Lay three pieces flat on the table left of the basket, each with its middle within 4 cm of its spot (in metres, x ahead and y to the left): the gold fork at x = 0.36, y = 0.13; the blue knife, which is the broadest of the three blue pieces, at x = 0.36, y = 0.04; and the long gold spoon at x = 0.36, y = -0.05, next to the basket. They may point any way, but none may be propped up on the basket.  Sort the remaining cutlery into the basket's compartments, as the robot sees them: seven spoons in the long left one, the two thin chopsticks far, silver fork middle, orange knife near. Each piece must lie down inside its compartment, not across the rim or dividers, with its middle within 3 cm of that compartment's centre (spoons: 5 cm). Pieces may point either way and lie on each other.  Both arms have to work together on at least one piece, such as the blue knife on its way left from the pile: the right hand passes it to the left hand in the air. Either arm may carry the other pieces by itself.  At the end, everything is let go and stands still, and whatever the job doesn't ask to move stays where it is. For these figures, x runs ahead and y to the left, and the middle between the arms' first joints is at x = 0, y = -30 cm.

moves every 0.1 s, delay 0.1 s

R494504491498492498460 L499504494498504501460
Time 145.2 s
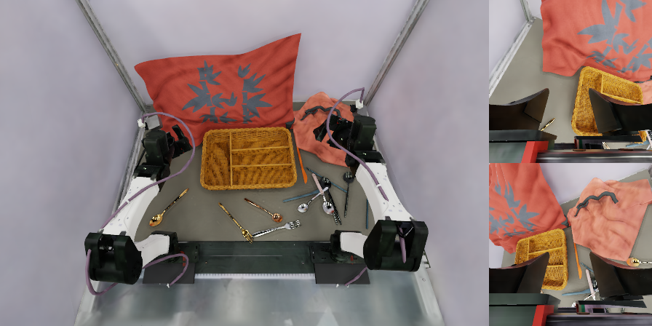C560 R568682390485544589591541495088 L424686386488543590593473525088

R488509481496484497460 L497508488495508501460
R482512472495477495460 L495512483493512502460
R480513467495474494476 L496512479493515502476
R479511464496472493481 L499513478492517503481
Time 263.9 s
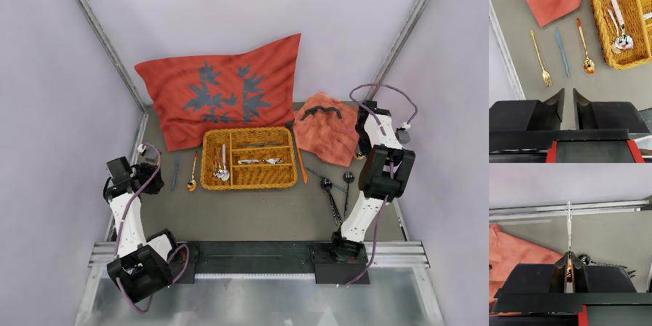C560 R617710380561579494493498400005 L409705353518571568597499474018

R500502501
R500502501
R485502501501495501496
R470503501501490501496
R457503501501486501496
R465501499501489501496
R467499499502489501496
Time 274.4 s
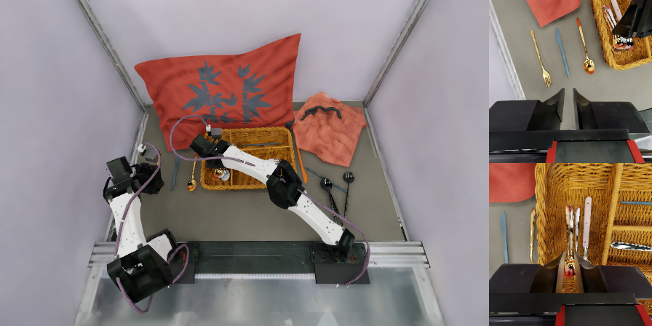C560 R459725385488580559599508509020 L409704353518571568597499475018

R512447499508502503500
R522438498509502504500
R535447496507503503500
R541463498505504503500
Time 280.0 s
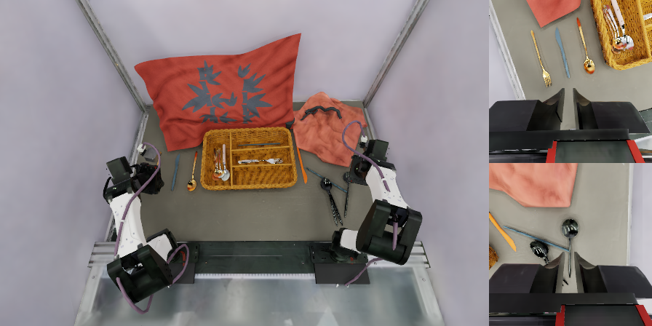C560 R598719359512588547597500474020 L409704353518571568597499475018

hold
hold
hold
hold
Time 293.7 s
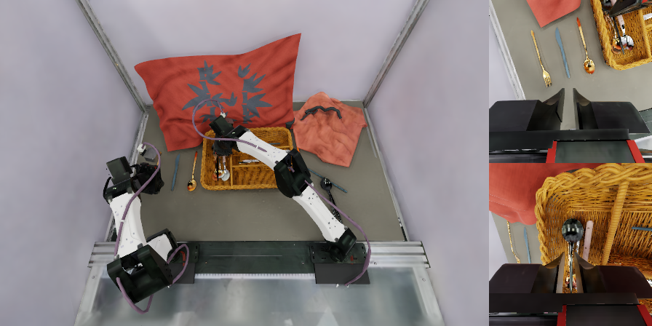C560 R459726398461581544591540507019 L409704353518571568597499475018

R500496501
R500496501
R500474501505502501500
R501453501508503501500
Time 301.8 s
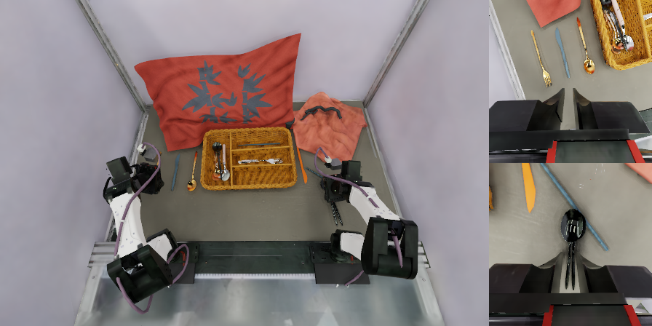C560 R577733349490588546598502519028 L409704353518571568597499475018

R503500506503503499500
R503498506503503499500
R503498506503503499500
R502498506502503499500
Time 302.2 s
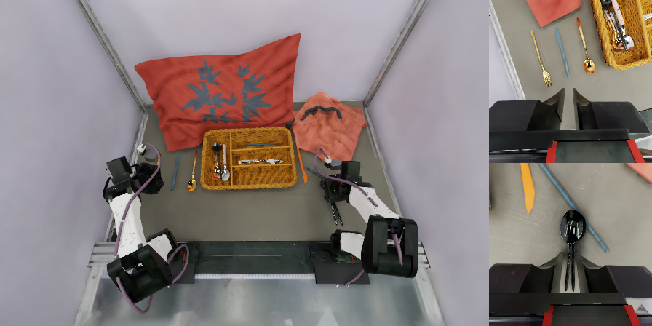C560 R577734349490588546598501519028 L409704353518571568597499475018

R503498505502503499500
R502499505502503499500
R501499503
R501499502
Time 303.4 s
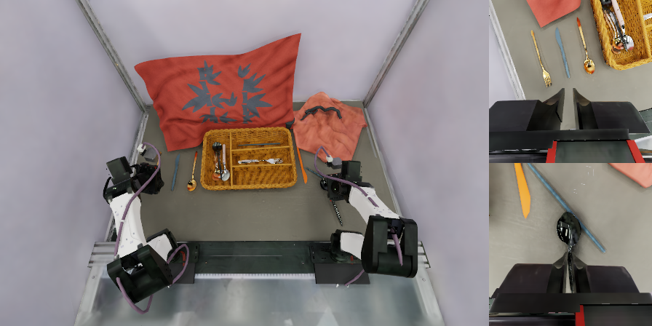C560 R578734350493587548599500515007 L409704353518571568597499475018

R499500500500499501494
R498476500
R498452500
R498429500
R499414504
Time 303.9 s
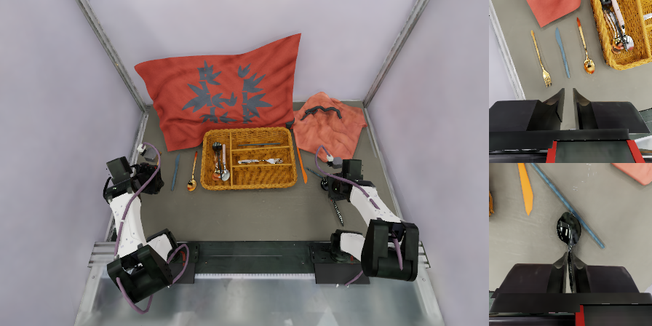C560 R578725351493587549599500515007 L409704353518571568597499475018

R498440498
R497472489495499501494
R497497484493499501494
R497500488494499501494
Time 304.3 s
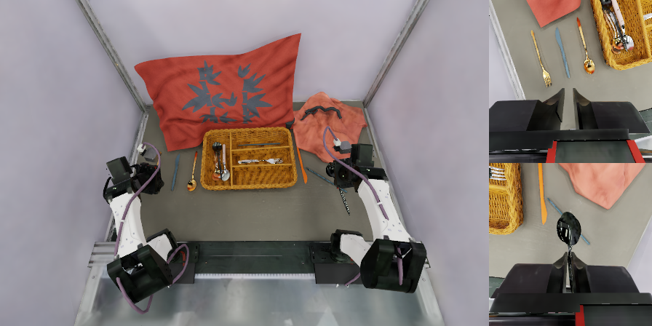C560 R578711352493586550599499515007 L409704353518571568597499475018

R499497495
R499496498
R499495501
R499494503
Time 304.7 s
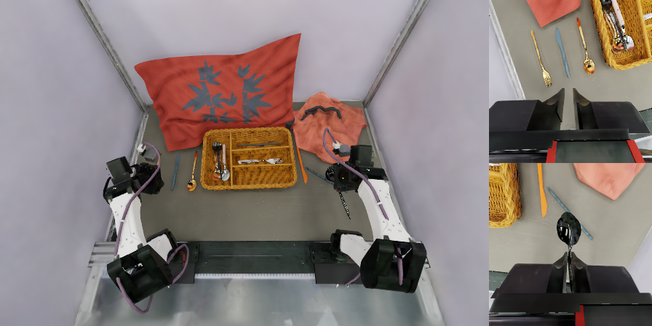C560 R578711350492588547599500515007 L409704353518571568597499475018

R500494504
R500495504
R500498502
hold
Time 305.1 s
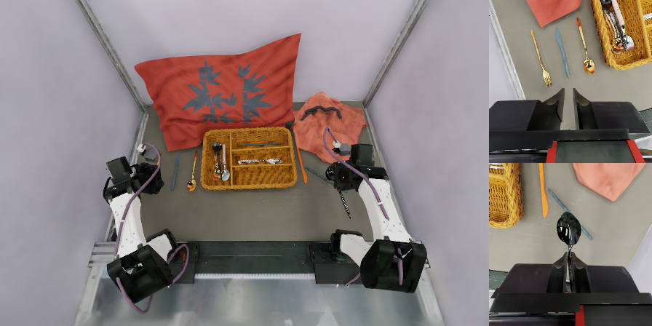C560 R578710350492588548599501515007 L409704353518571568597499475018

hold
R486500507500500501494
R472500512500501502494
R461500518500501503494
R470500517501504503494
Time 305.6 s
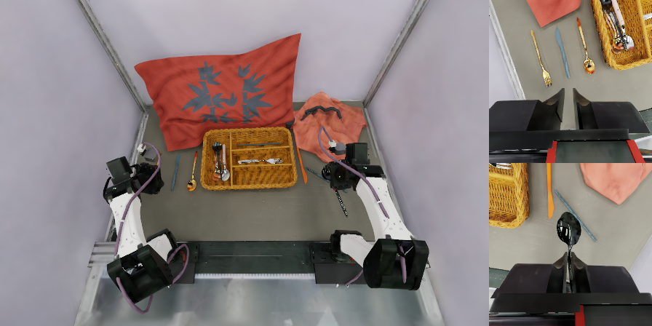C560 R570710352488588546598503521007 L409704353518571568597499475018

R473499519502507503494
R472499521502508503494
R465499524502508503494
R470499521502506502494
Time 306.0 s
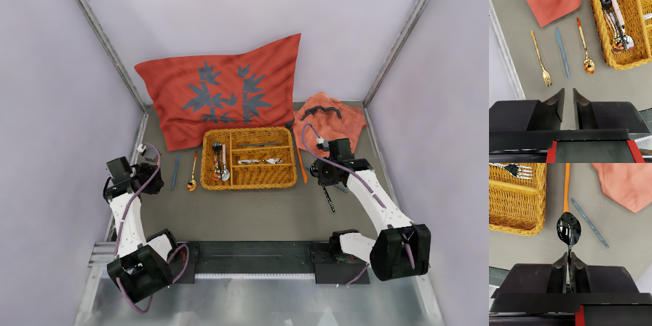C560 R562711355485588544598506520007 L409704353518571568597499475018

R471499521503507503494
R470498522503508503494
R463498525503507503494
R469499521503506502494
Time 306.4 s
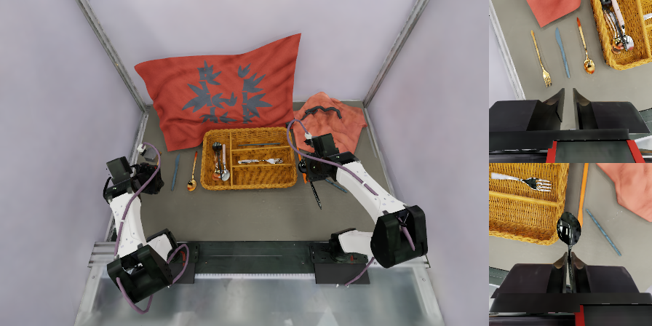C560 R551711359483588544598510519007 L409704353518571568597499475018

R470499521503507503494
R469499522503507503494
R462499525503506503494
R469499521503505503494
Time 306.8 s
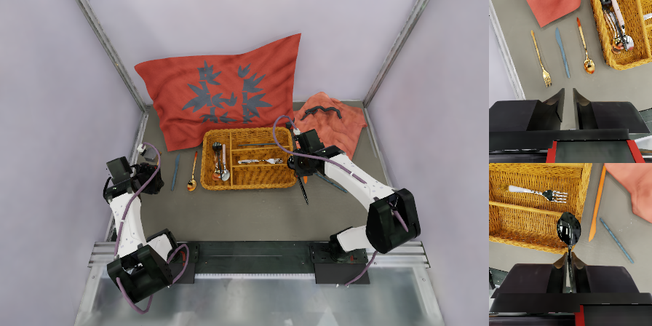C560 R538711365481588543598513517007 L409704353518571568597499475018

R469499520503506503494
R468499521503507503494
R461499524502506503494
R467500520502505503494
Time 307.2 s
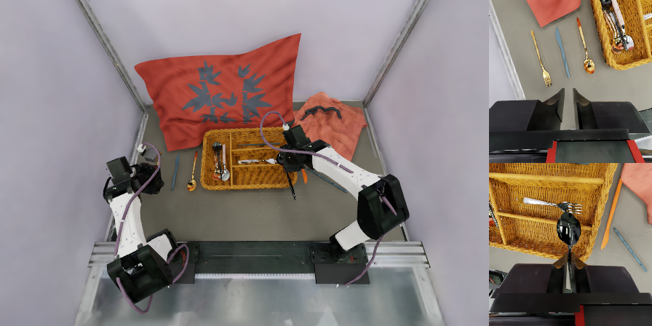C560 R529711369479587544597516516007 L409704353518571568597499475018

R469501519502505503494
R468500519503506503494
R461500523503505503494
R467501518502505503494
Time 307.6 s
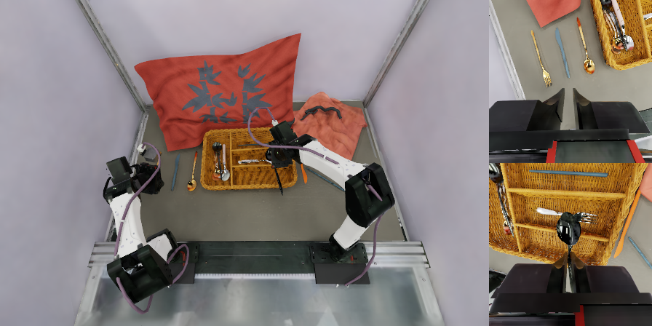C560 R517711375476587543597520515007 L409704353518571568597499475018

R468501518502505503494
R468501519502505503494
R461500522502505503494
R468501517502504502494
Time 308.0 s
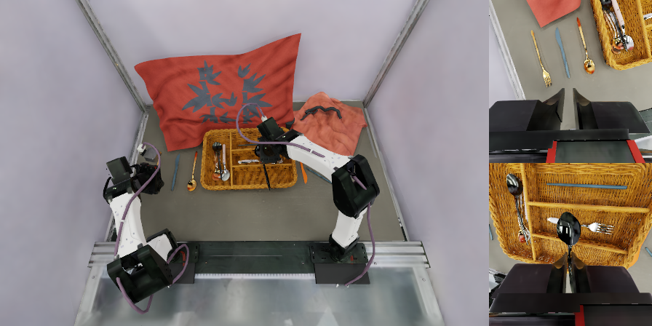C560 R507711380473586544596523514007 L409704353518571568597499475018

R469503514501504502494
R470503514500505502494
R463502519501505502494
R470504515500505501494
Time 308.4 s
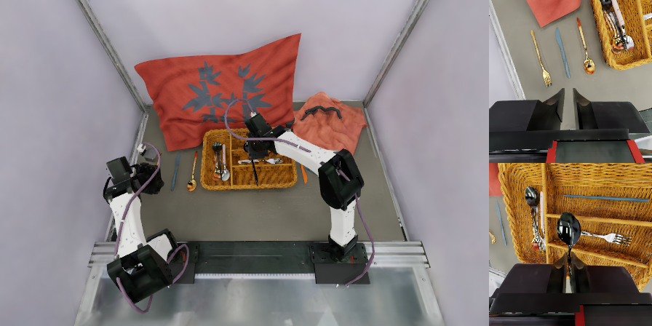C560 R494711386469584545595528513007 L409704353518571568597499475018

R471506512500504500494
R471506512499505500494
R465504516500505501494
R472505512500504501494
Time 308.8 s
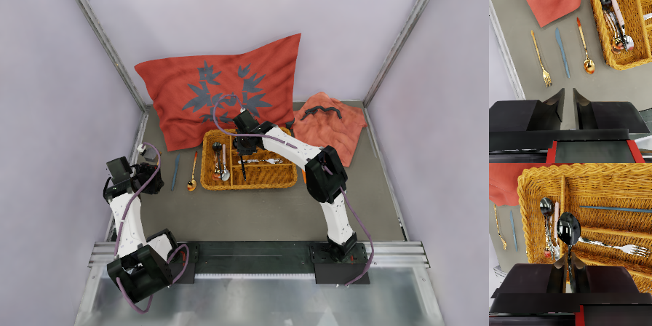C560 R482711391467583545594531512007 L409704353518571568597499475018

R472508510499504500494
R471509511498504500494
R466507515499504501494
R477509508499504499494
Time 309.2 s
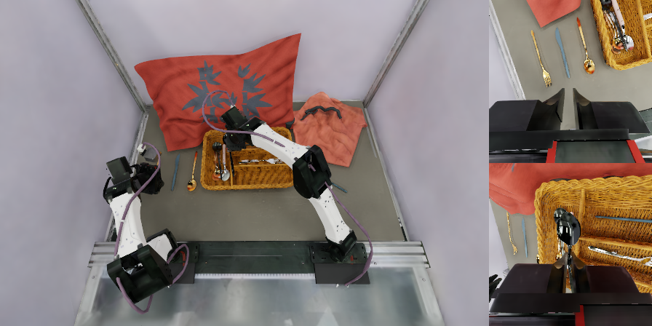C560 R471711396464581546593535512007 L409704353518571568597499475018

R488519501498504496494
R495524498498504493494
R496525502500504493494
R496525504501503493494
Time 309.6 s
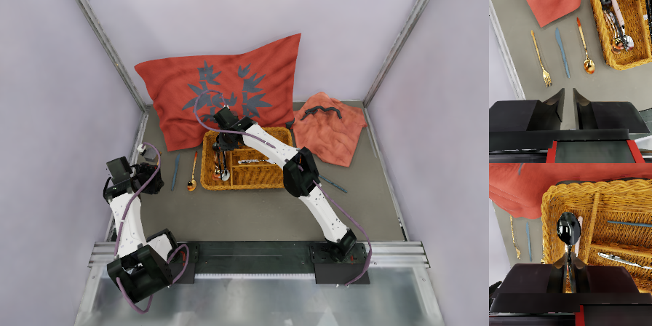C560 R467715397465582545593534511007 L409704353518571568597499475018

R498522502501503494494
R499515503501503495494
R501511502502503496494
R501509503502503497494
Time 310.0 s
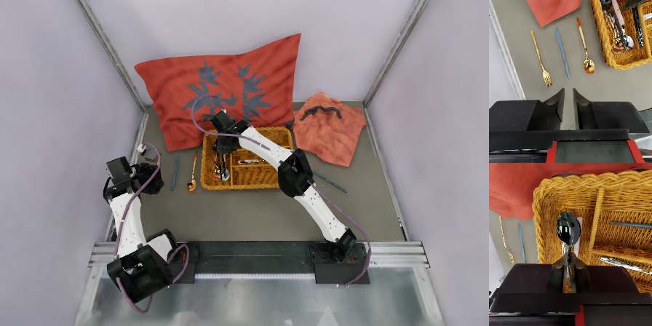C560 R465721397468584544595531510007 L409704353518571568597499475018

R502511502502503497494
R501514501502503497494
R501516501502503497494
R501518501502503497494
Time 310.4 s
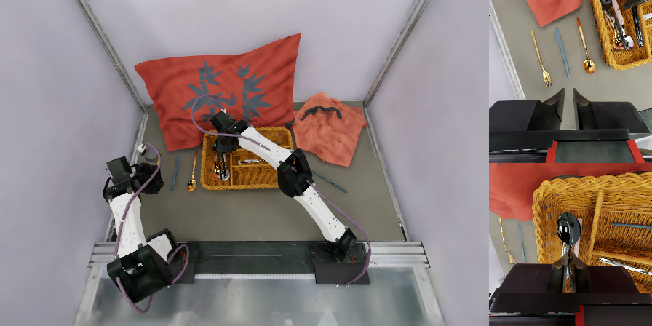C560 R465721398468584544595530510007 L409704353518571568597499475018

R502516500501503497494
R501512501502502498494
R501510501502503498494
R502510501502503498494
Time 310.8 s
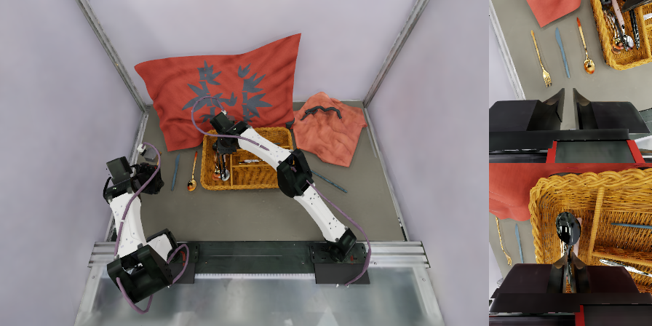C560 R465723397469584544595530510007 L409704353518571568597499475018

R502508501502502498494
R501506501501502498494
hold
R499498502
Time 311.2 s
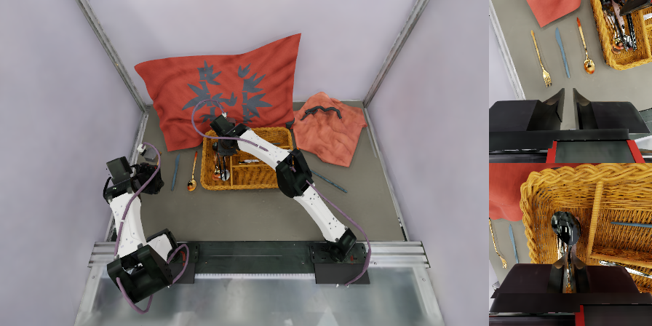C560 R466726397472585545596528509007 L409704353518571568597499475018

R499498502
R499498502
R499498501
R499498501
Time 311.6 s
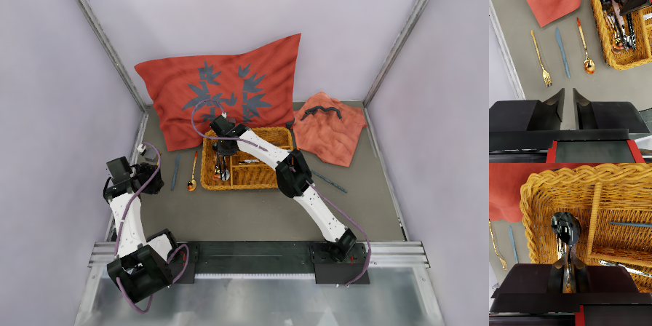C560 R466725397472584546596527508007 L409704353518571568597499475018

hold
hold
hold
R501503499
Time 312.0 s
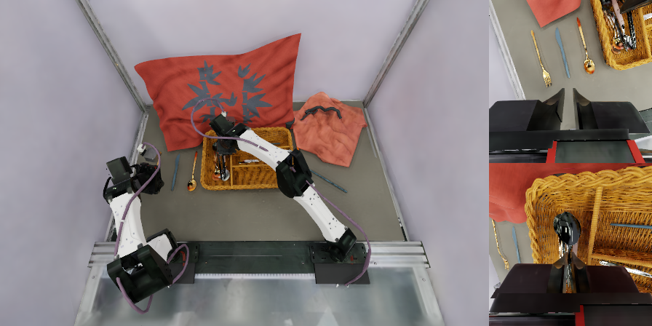C560 R465724398471584547596528508007 L409704353518571568597499475018

R501503499
R501502499
hold
hold
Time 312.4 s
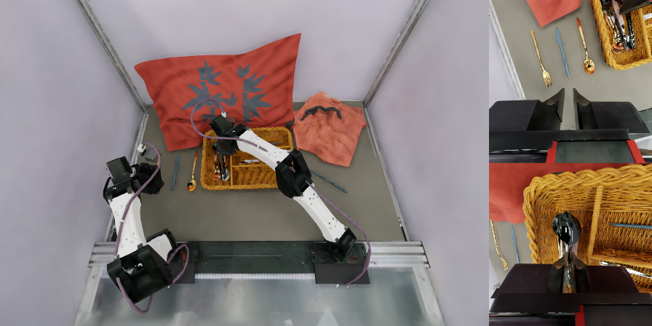C560 R465725398472584546596528508007 L409704353518571568597499475018

hold
R501499499500500500514
R501499499500500500514
R501499499500500500512
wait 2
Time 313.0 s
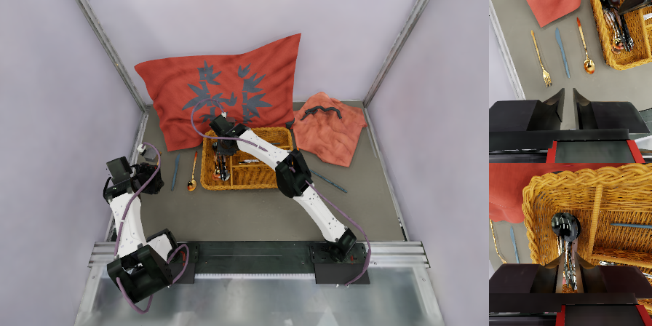C560 R465725398472584546596528508020 L409704353518571568597499475018

hold
hold
R501478500504501501500
R501457500507502501500
R513446500509502500500
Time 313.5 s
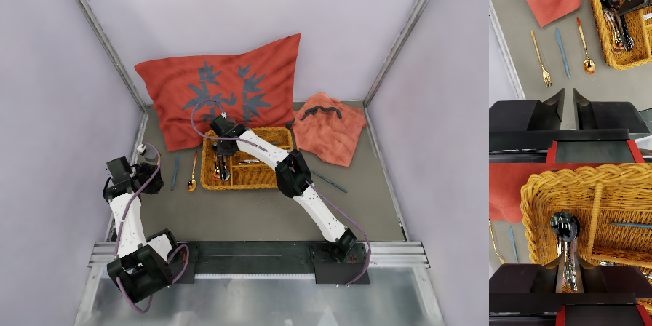C560 R466726398472584546596527508020 L409704353518571568597499475018

R523436499510502500500
R536445498508502500500
R545461500506501499500
R546481503504500497500
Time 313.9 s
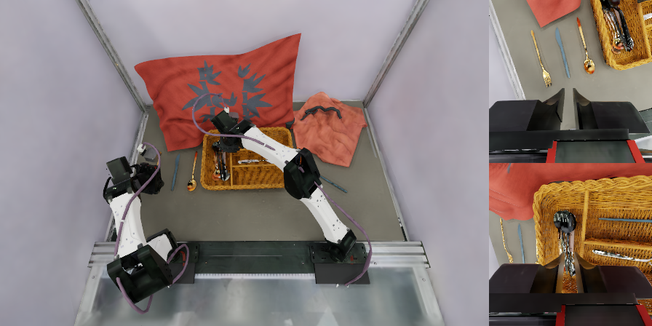C560 R473711393473582550596527508020 L409704353518571568597499475018

R550494508502500496500
R550498509501499496500
R550496506501498497500
R533489505502497499500
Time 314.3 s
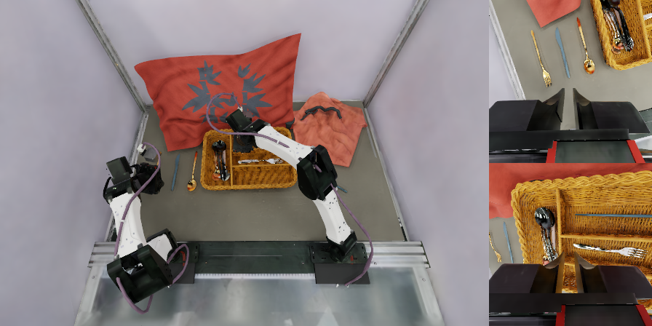C560 R487714393479585549598521505020 L409704353518571568597499475018

R531485504503496500500
R532486504503496500500
R543492499501496498500
R535492502501497499500
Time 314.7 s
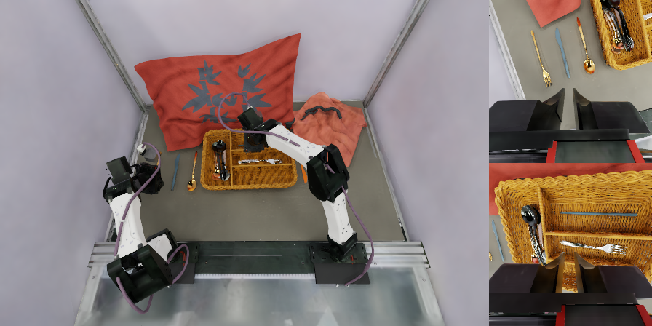C560 R499713392481586548598519506020 L409704353518571568597499475018

R536491504502497499500
R535492503502496499500
R542495499500496498500
R534494501501497498500
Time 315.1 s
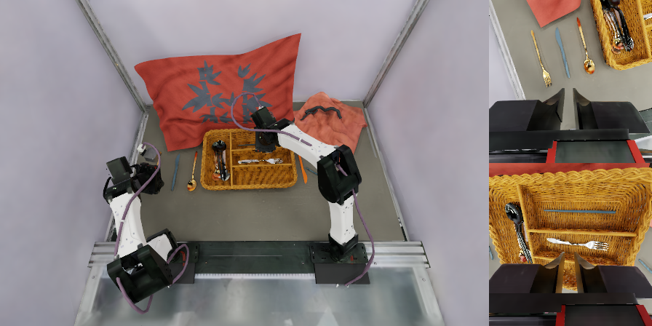C560 R510713392483587546598516506020 L409704353518571568597499475018

R535493502501497498500
R536494500501496498500
R544497497499496497500
R536496500500497498500
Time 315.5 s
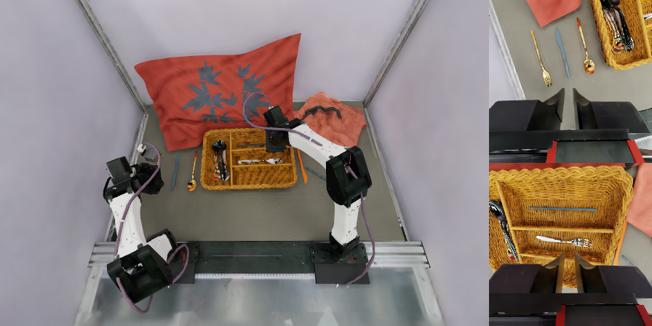C560 R521713391485588545599514506020 L409704353518571568597499475018

R537495501500496498500
R537497498500495498500
R535499495499495498500
R541500496499496497500
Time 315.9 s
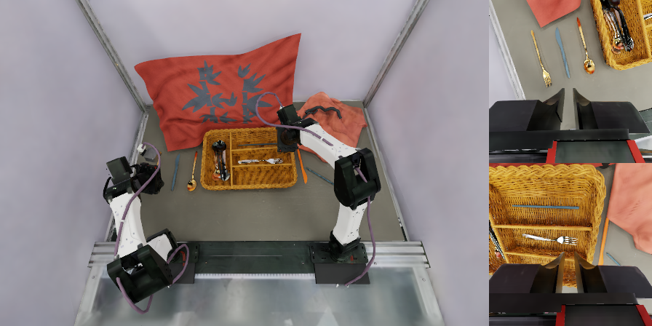C560 R531713391486589544599512506020 L409704353518571568597499475018

R539499498499496497500
R535500497499496497500
R531501496499496498500
R526501495499496498500
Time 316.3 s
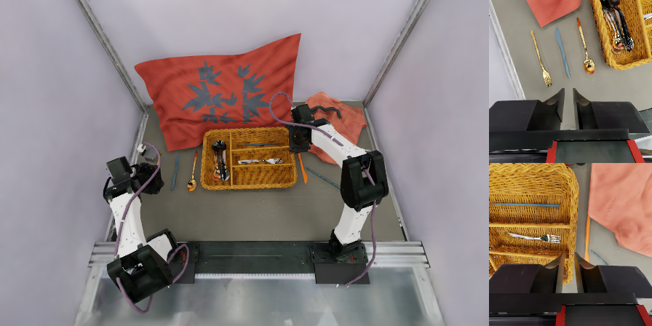C560 R543714391489589543599509506020 L409704353518571568597499475018

R522501496499496498500
R519500497500496499500
R516499497500497499500
R514499497500497500500
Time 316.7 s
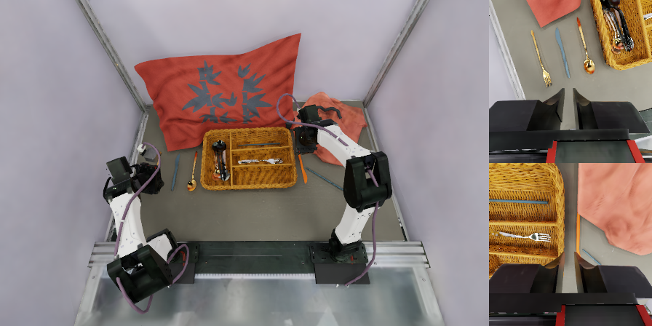C560 R550715390491590542600507507020 L409704353518571568597499475018

R513498499
R512498499500497500500
R513498499
R510498499
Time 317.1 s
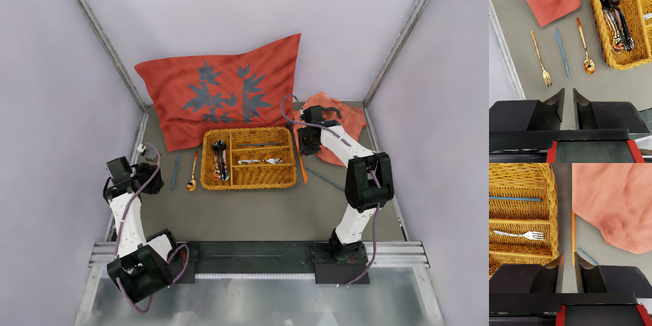C560 R553716390491591541600507507020 L409704353518571568597499475018

R507498499
R505497498
R503497499
R503497499
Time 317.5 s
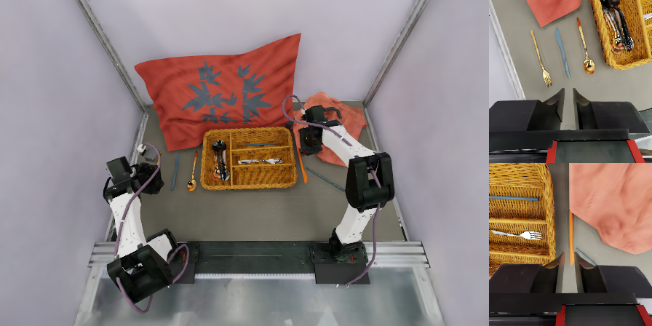C560 R554716390491591541600507508020 L409704353518571568597499475018

R503497499
R503497499
R502498500
hold
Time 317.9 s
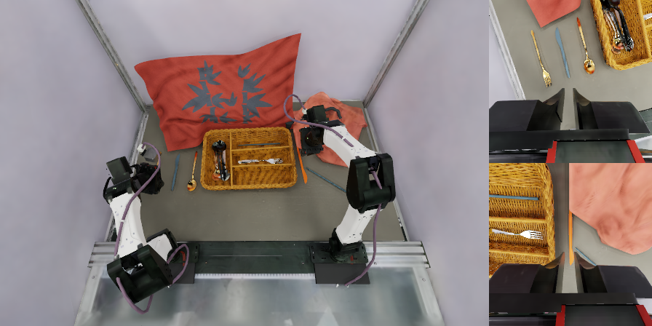C560 R554715390490590542599507509020 L409704353518571568597499475018

hold
hold
R500516499500500499505
R500529498500500499505
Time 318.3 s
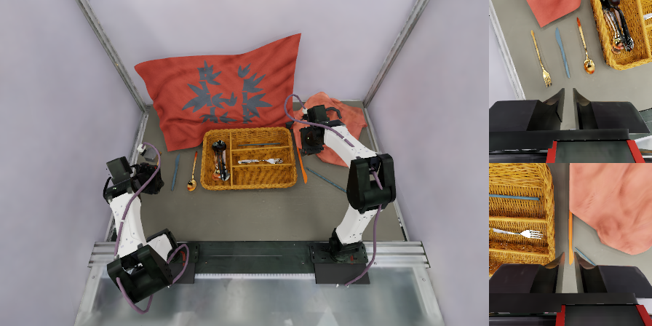C560 R554715390489590542599507510020 L409704353518571568597499475018

R500535498
R498533502
R497528508
R497527509
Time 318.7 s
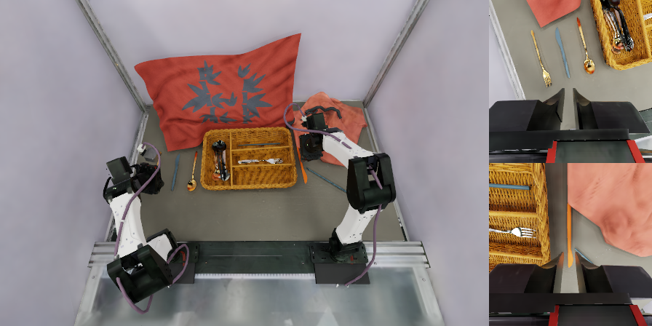C560 R555723387489590542599507510024 L409704353518571568597499475018

R497526506
R497525504
R497522503
R497521503
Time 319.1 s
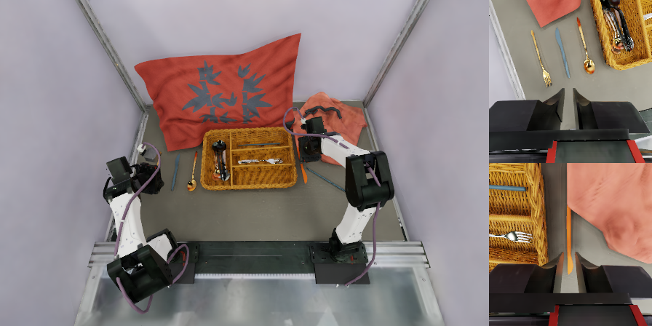C560 R554728388489590543599507510024 L409704353518571568597499475018

R497520502
R497519501
R497518501
R497517500
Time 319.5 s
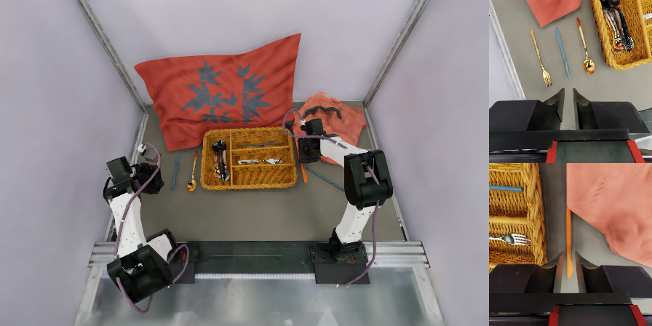C560 R554730389489589544599507510024 L409704353518571568597499475018

R497517500
R498517499
R498518499497500499500
R498516498497500499500
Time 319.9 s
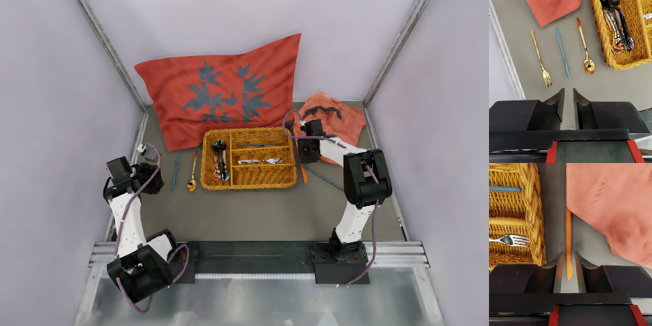C560 R554731389489589544599507510024 L409704353518571568597499475018

R498515498497500499500
R498514498497500499500
R498513499
R497513498
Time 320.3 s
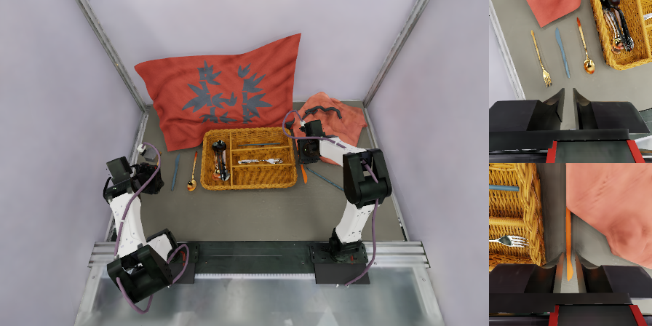C560 R554732389489589544599507510024 L409704353518571568597499475018

R498511498
R499506500
R499504500
R499504500
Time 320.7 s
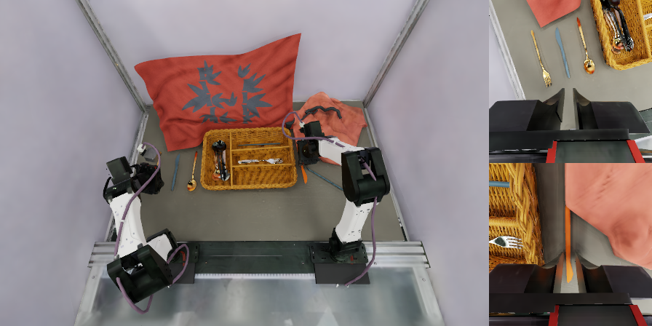C560 R554734389489590542599507510024 L409704353518571568597499475018

R499504500
R499504500
R499504500
R499504500
R499504500
R499504500
R499504500
R499504500
R499503500
R499501500
R499501500499501500476
R499501500499501500476
R499501500499501500485
R499501500500501500493
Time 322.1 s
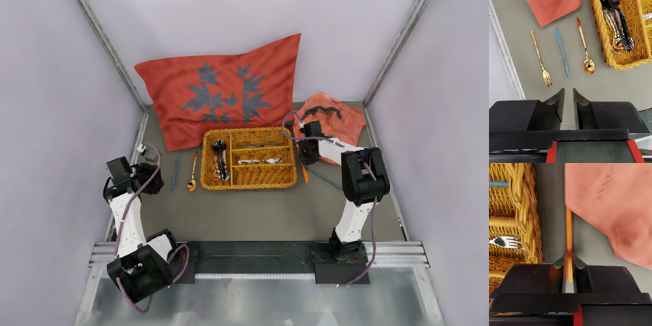C560 R554734389489590542599507510008 L409704353518571568597499475018

R499501500500500500493
R499501500500500500493
R500494494
R501488487
R501481482
R502474477
R501459481
